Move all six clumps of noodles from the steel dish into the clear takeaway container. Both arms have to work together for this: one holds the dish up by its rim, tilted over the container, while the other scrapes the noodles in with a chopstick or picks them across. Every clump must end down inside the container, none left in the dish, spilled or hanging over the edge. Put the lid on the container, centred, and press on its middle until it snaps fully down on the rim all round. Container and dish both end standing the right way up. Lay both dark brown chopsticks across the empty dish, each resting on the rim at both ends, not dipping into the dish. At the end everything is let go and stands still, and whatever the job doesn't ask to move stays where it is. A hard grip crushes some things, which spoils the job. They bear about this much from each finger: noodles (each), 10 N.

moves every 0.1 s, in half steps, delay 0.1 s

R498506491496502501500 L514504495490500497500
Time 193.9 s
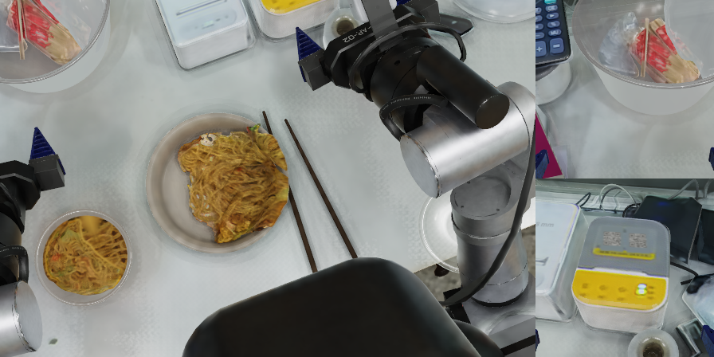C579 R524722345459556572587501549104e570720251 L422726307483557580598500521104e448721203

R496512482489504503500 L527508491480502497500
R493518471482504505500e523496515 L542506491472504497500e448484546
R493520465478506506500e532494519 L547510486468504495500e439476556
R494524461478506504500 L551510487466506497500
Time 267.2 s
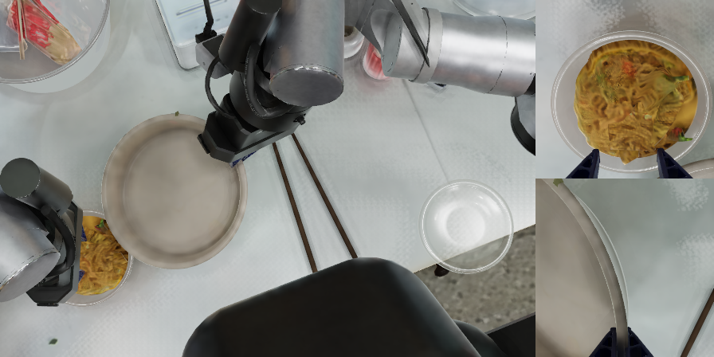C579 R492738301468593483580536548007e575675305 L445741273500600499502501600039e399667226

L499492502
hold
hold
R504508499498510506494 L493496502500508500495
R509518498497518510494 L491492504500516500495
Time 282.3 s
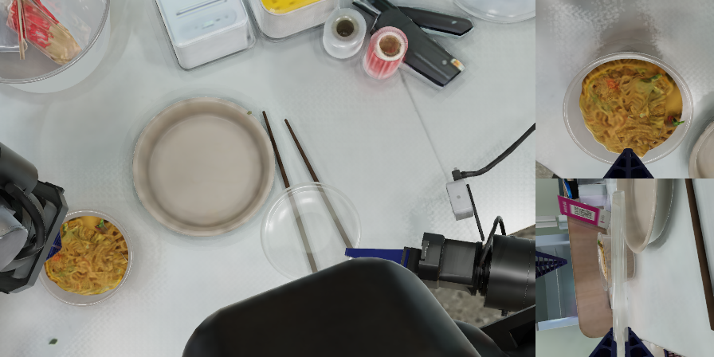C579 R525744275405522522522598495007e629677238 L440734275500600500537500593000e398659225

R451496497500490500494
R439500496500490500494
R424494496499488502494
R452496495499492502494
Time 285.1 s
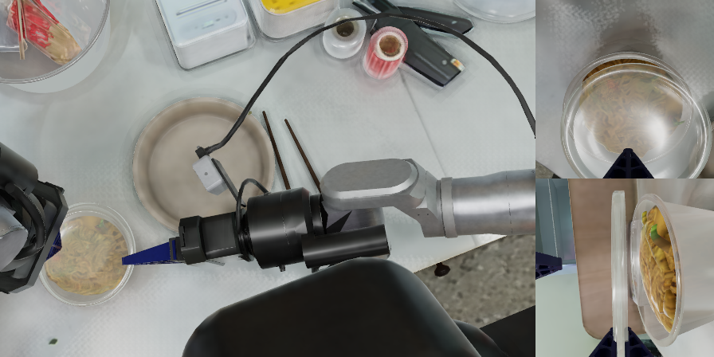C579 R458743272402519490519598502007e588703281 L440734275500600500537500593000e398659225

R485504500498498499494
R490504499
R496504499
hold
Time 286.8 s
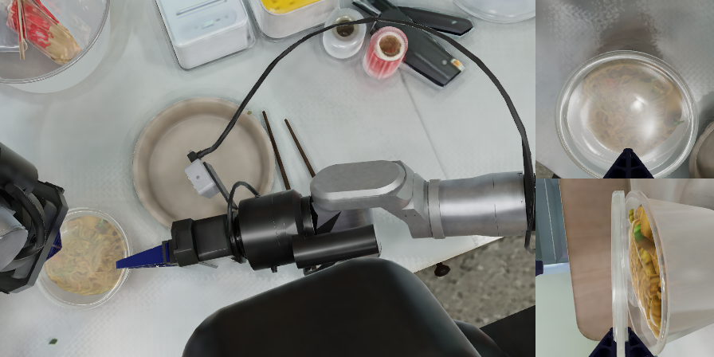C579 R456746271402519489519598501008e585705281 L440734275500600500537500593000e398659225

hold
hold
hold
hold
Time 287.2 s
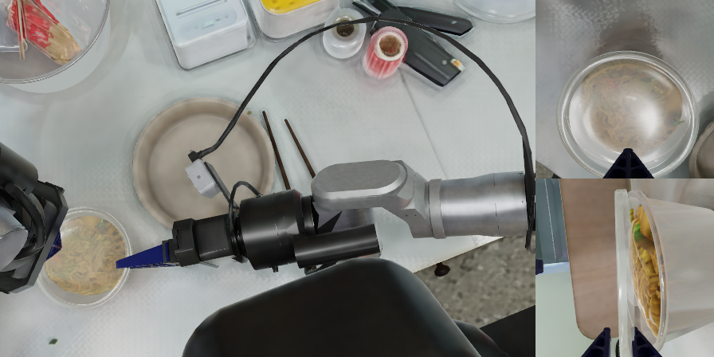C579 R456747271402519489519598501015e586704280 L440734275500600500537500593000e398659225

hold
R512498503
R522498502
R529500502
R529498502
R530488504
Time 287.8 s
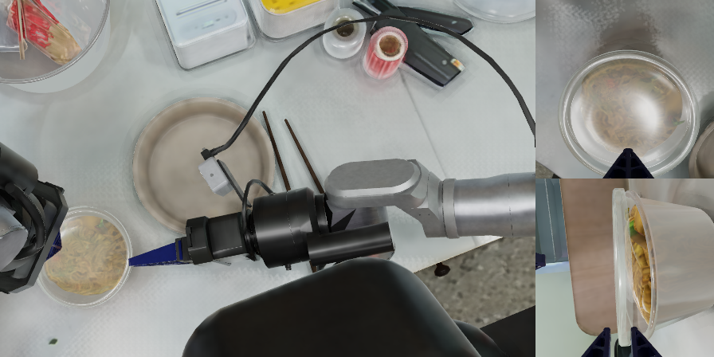C579 R461747272402519489519598501015e590703280 L440734275500600500537500593000e398659225

R532478503
R535468501
R535464501
R518476501
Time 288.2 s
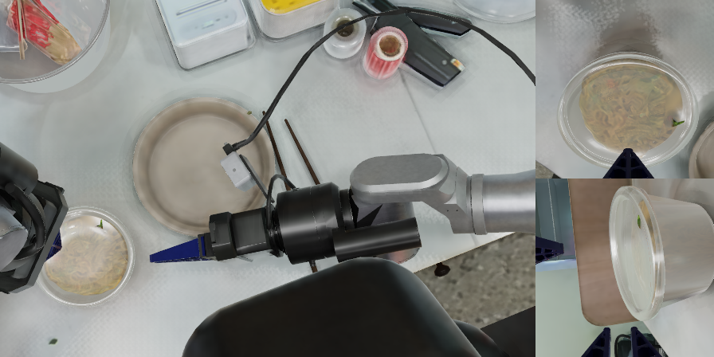C579 R468742272402519489519598502015e596699280 L440734275500600500537500593000e398659225

R504492499
hold
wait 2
R509504505501500490500 L507522496
R520508510503498482500 L516542494
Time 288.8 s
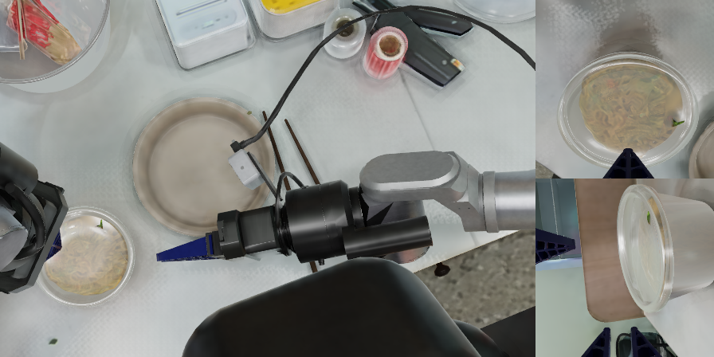C579 R470741273403521489520598501015e598696282 L440735275500600500537500593000e398659225

R530508512507496473500 L525556486
R536512512507496467500 L525560486
R536510512508494465500 L517544490
R538512512508492465500 L510526494
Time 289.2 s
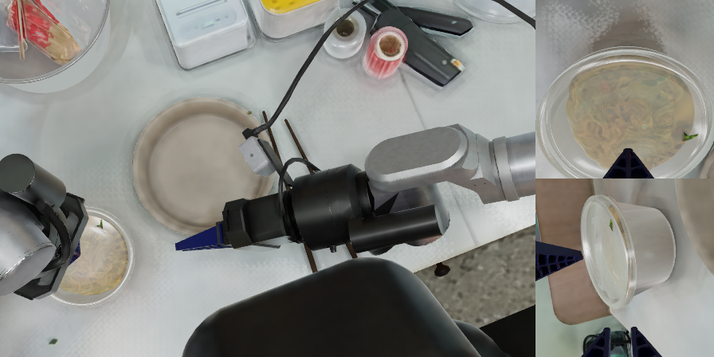C579 R476743276409541489541591505015e598681293 L444745273500600500537500593000e399664226

R539512515509492465500 L504516499
R541514515509494465500 L503516497
R541514515509494465500 L502514499
R541514517510494463500 L502514499
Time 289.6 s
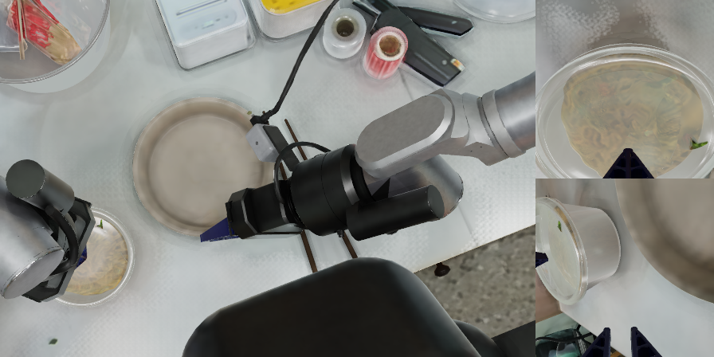C579 R484746279423563489562578511015e589659304 L444748273500600500537500593000e399666226

R541514517510494463505 L502514499
R540512519510494463505 L502516499
R542514520508494463500 L502510501
R545514518507494460500 L501508498
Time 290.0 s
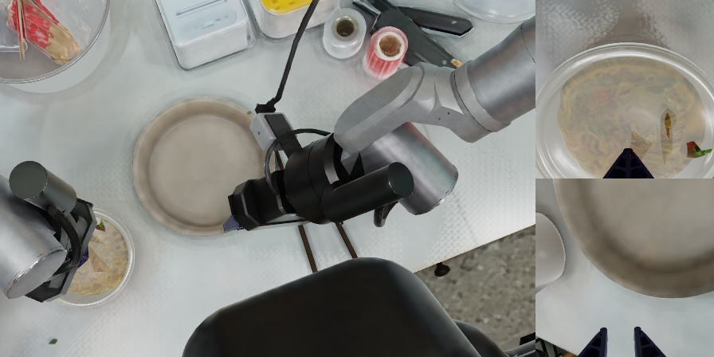C579 R492749283441580491579559517019e577644308 L444750273500600500537500593000e399667227

R548514523509494459500 L501506498
R545512525509496459500 L501506498
R539512523508496463500 L501506498
R534510522509496467500e472506503 L501506498
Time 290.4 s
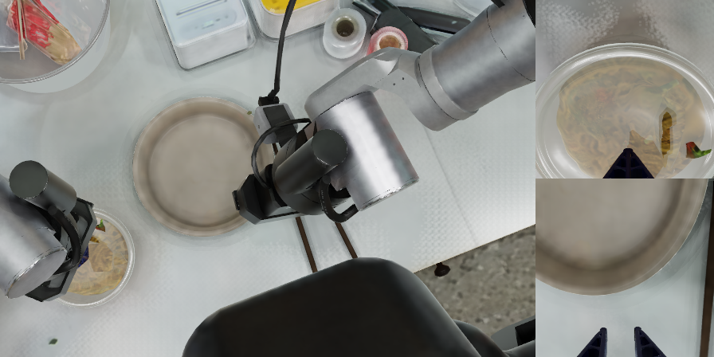C579 R502752286467594493592533522019e569638308 L444750273500600500537500593000e399667227

R520506518507496481500e496520505 L501506498
R512506509502498486500 L501506498
R520506512503500482500 L501506498
R515504512505498483500e493522504 L501506498
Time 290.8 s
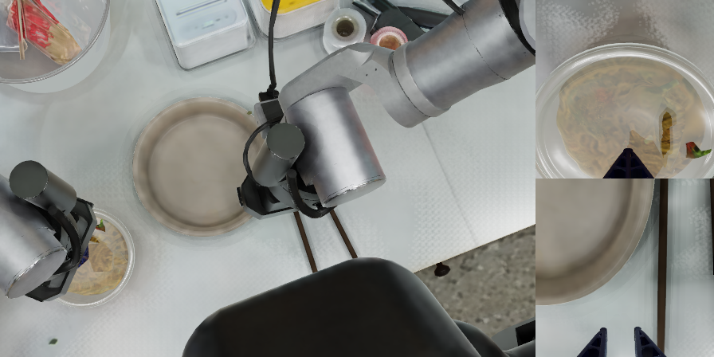C579 R507754289484599496595517525019e565639308 L444750273500600500537500593000e399667227

R513504512504498486500e503532505 L501506498
R505504504502500494500 L501506498
R505502505502498494505 L501506498
R509504506503498490505e501526502 L501506498
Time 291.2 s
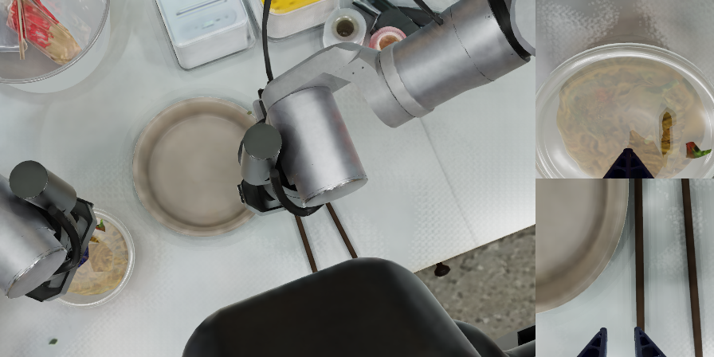C579 R510754291492600498596508527020e564643309 L444750273500600500537500593000e399667227

R510504509505500491500e505532504 L501506498
R508504502500500492500 L501506498
R507502504500498492500 L501506498
R502500507 L501506498
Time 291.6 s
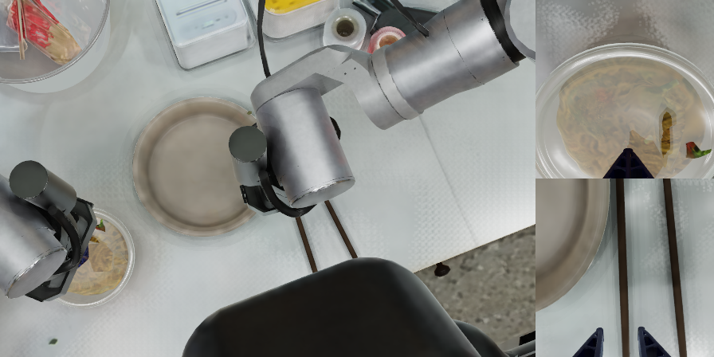C579 R512755291499600499596501528024e564647309 L444750273500600500537500593000e399667227

R499500504e506512502 L501506498
Re508512502 L501506498
L501506498
L501506498
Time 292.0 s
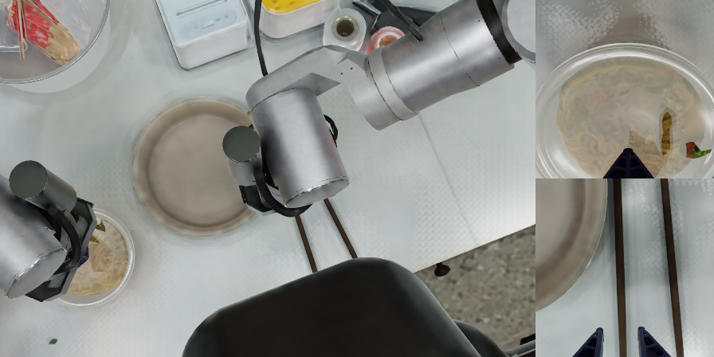C579 R512755291500600499596500528024e564648309 L444750273500600500537500593000e399667227

L501506498
L501506498
L501506498
L501506498
L501508498
L501510498
L501508498
L501508498
L501508498
L501508498
L501508498
L501508498
L501508498
L501508498
R500516500 L501486498
R500534500 L501464498
R503540497 L493442502500500500520
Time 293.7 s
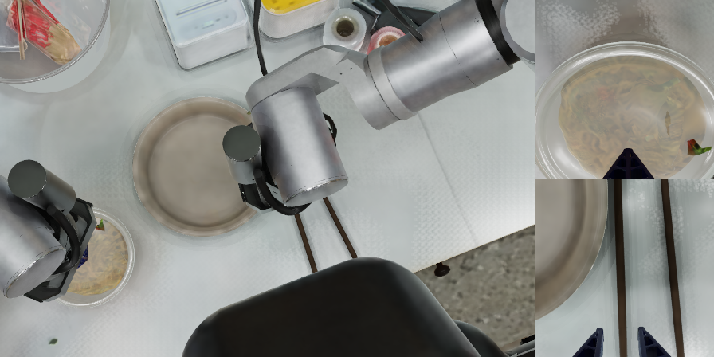C579 R512757292500600500596500528024e564650309 L444749273500600500537500593000e399666226

R503536497500500500500e506544500 L485432508502500501520
R501528498e511542499 L485442510502500501513
R498526493 L478454513502500501522
R497528497 L467458514500500500521
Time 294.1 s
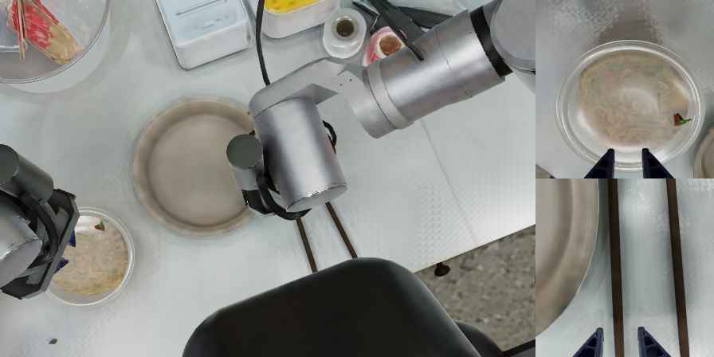C579 R513764292500600500596500528024e564657309 L442737274500600500537500593024e398660226

R499520498500498500476 L465460515500500500531
R502508499500498500476 L469466516502500501521
R504488499500500500490e516506500 L483482510502500501511
R508476500e523500500 L495494503
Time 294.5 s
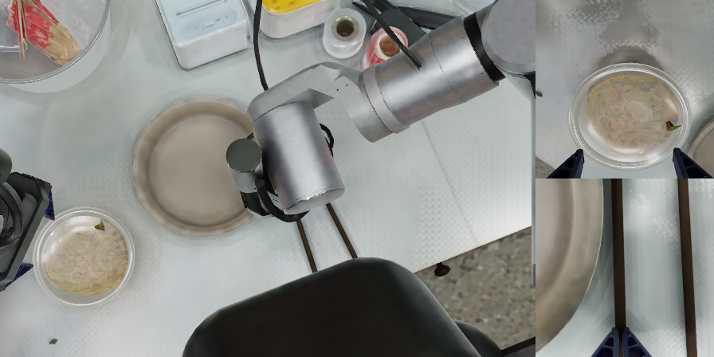C579 R513766293500600501596500529005e564659309 L435730276500600500538500593059e397656224

R503466497
R499464496
R497466497
R499472498
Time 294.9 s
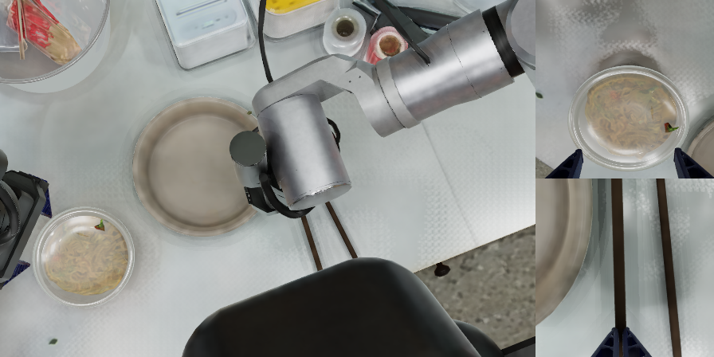C579 R514760293500600501596500529005e567657309 L435729277500600500537499593060e397656224

R498484499
R496488499
R499486498
R499484498
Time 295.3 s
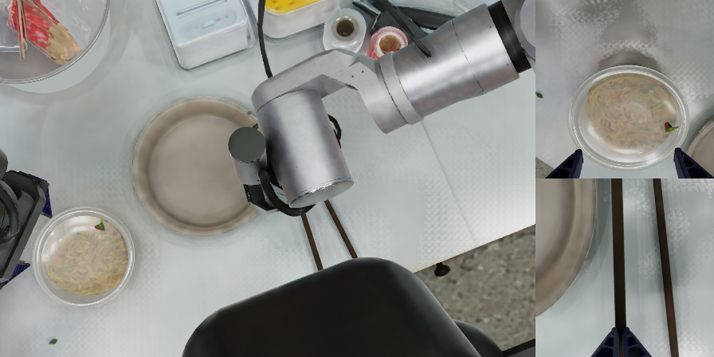C579 R514757293500600501596500529005e567655309 L435729277500600500538499593060e397655224

R499486498 Le501488502
R499486498 Le501488502
R499486498
R499488498
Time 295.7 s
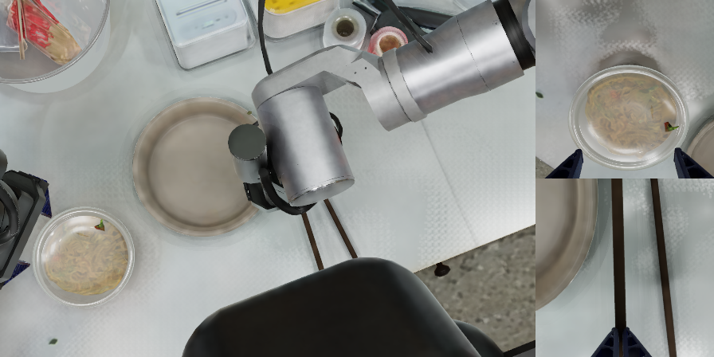C579 R514754293500600501596500529005e568653309 L435729277500600500538499593060e397654224

R499494498
hold
hold
hold
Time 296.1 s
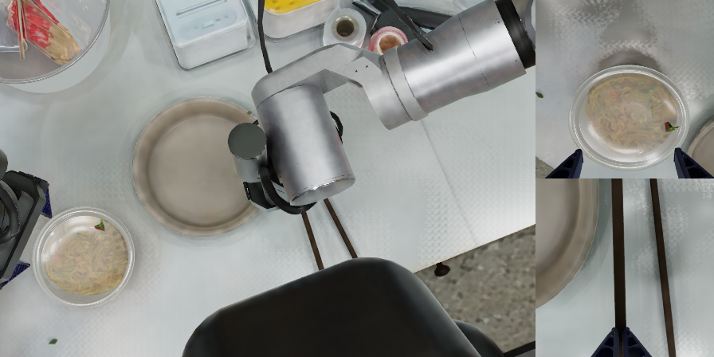C579 R514753293500600501596500529005e568653309 L435729277500600500538500593060e397654224

hold
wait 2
R474500505
R447500511
R431498518
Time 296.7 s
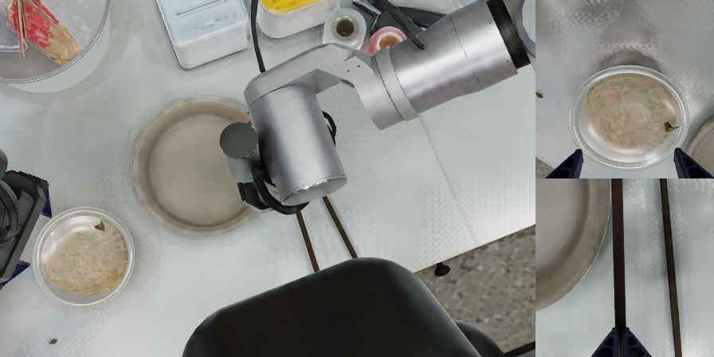C579 R510753293500600500596500529005e565653309 L435729277500600501538499593060e397654224

R430500520
R428500522
R457500515
R457500515e467520493
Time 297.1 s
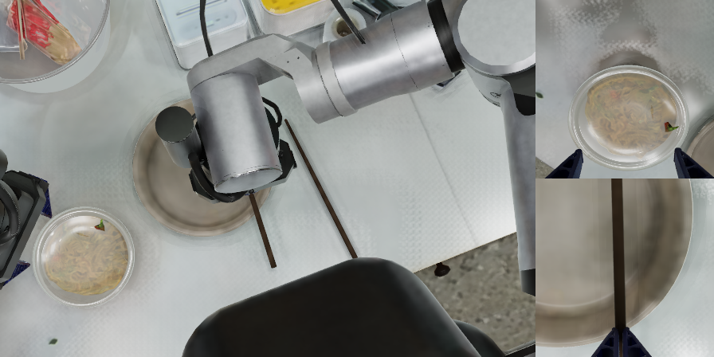C579 R497753296500600500596500529005e553656308 L435729277500600500538499593060e397654224

R441502517e454526487
R427502517
R457500513
R466506511
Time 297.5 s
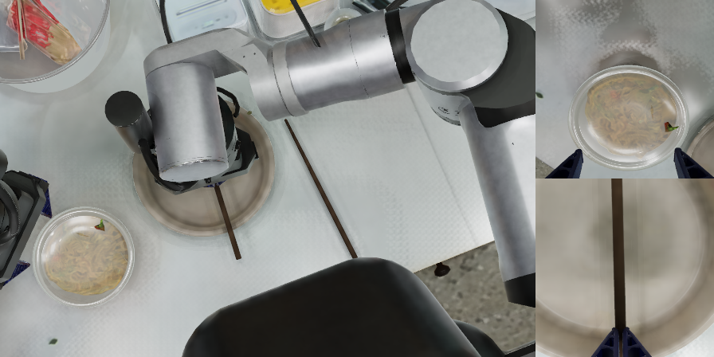C579 R485753298500600500596500529005e544659306 L435729277500600500538499593060e397654224

R459516512
R471526509
R492532506
R503524503500500500514
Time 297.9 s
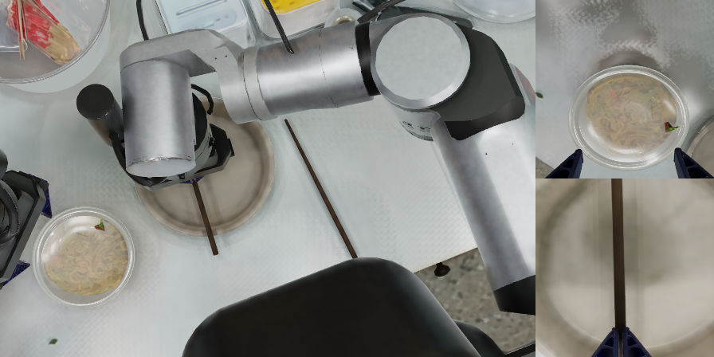C579 R479757300500600500596500529005e538662303 L435729277500600500538499593060e397654224

R504510501498500499512
R501502502500500500508
hold
hold
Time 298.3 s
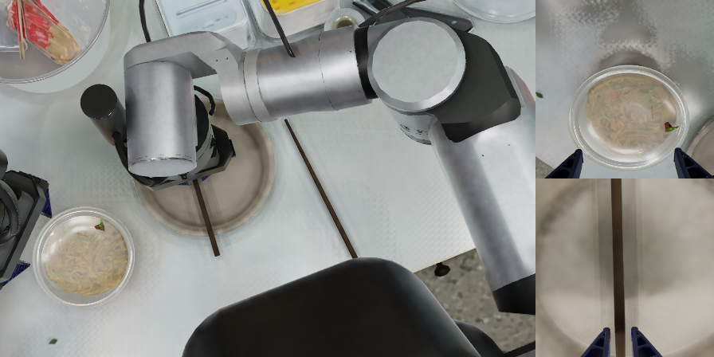C579 R479759300500600500596500529015e538663303 L435729277500600500538499593060e397654224

hold
R501478502
R502454501
R524452494
R551466487500496500500
R544482489501494498500e544498514
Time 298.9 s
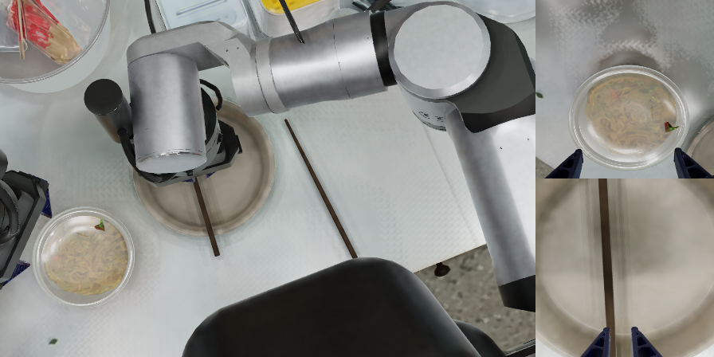C579 R483751300500600500596500529016e542659305 L435729277500600500538499593060e397654224

R545498487500494500500e544508512
R557508480498494501500
R571510484498494499500
R570510480498494499506
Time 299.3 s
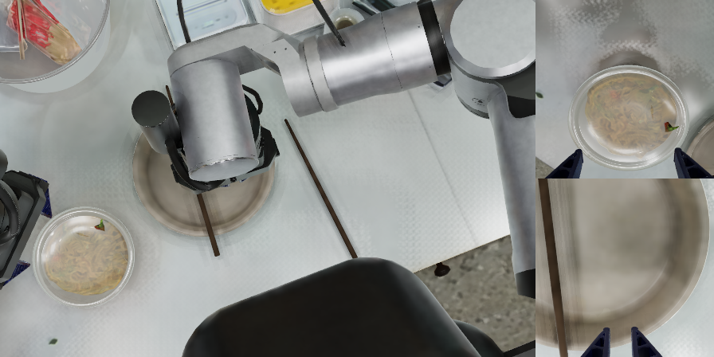C579 R494751298500600500594500533016e553658308 L435729277500600500538499593060e397654224

R571512482500494500506
R570512480501492498500
R568510479499492498500
R561510483e557512497
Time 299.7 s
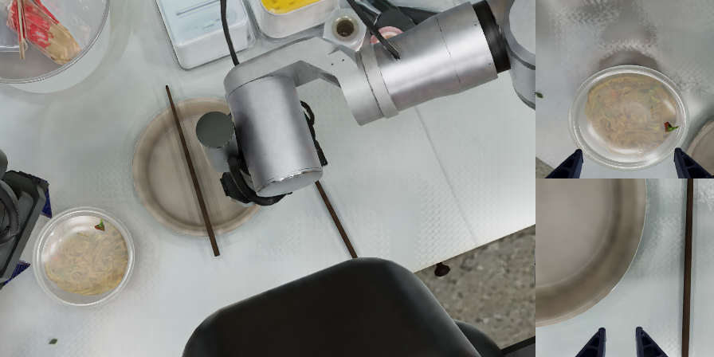C579 R508753294500600501593500537021e565658309 L435729277500600500538499593060e397654224

R551508487500496500500e551514495
R539506486
R525502490499496502500
R522504494
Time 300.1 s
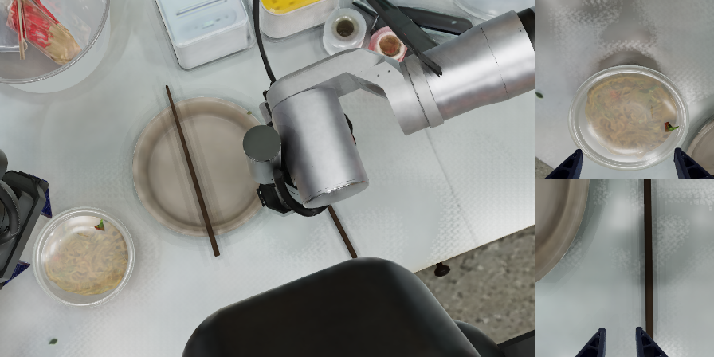C579 R518754292500600501592500539021e575659308 L435729277500600500538499593060e397654224

R521504493
R519504493
R516502494499498498500
R516502496
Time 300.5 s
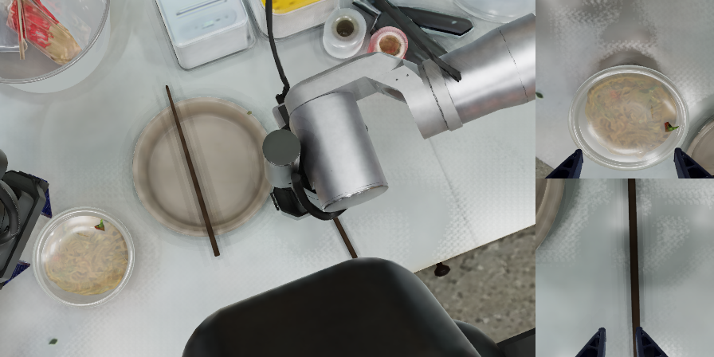C579 R522754291499600501592500540021e578658308 L435729277500600500538499593060e397654224

R514502495
R514504495500498500500
R514504495
R509502496
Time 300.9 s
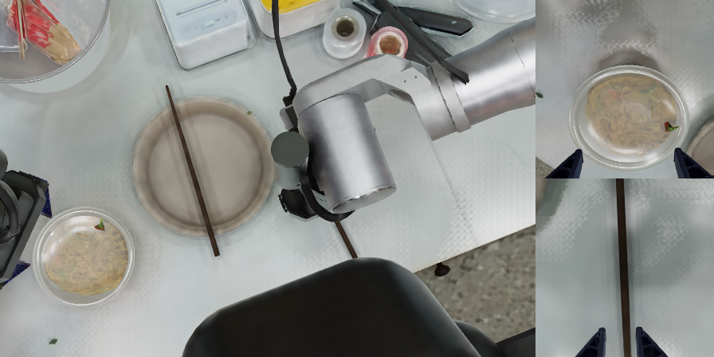C579 R524755291500600500591500541021e580658308 L435729277500600500538499593060e397654224

R503500497
hold
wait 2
R500518500
R500534500500498500500
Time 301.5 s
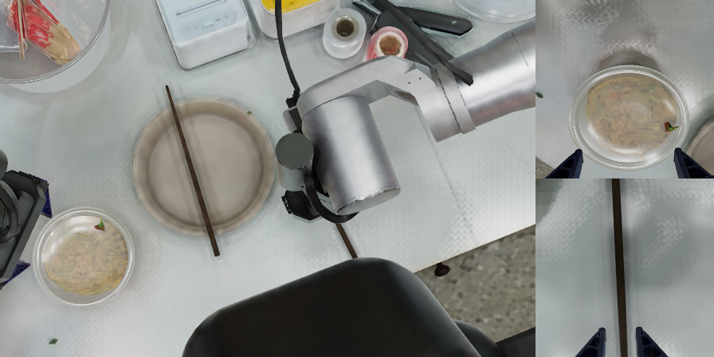C579 R525755291500600500591500541021e581659307 L435729277500600500538499593060e397654224

R502544499
R502544499498498499500
R502540499
R502534501
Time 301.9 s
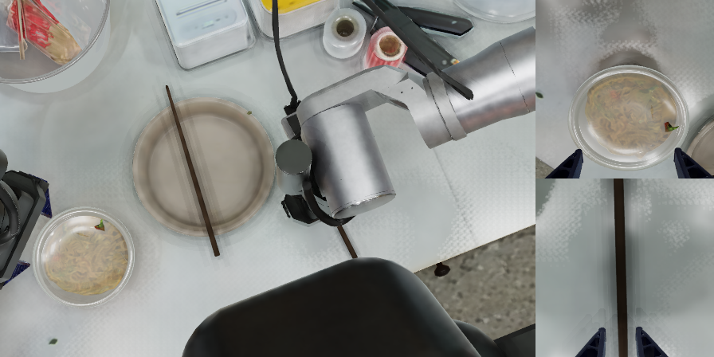C579 R525763291500600500590500543021e579663307 L435729277500600500538499593060e397654224

R502520501500500500479
R502506499500500500479
R500500500500500500492
hold
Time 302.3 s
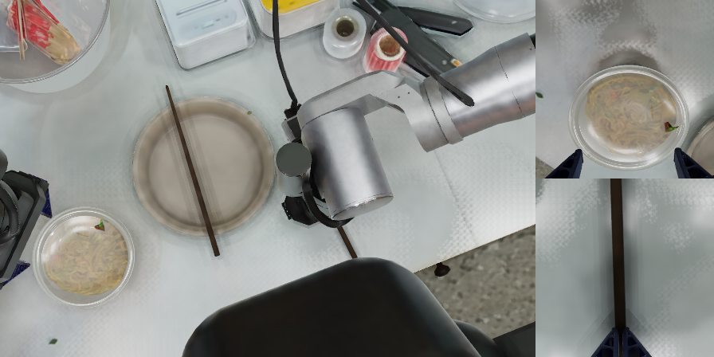C579 R525767291500600500590500543005e579665307 L435729277500600500538499593060e397654224

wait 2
R500486500
R500470500
R498452501
R496442501e512478501
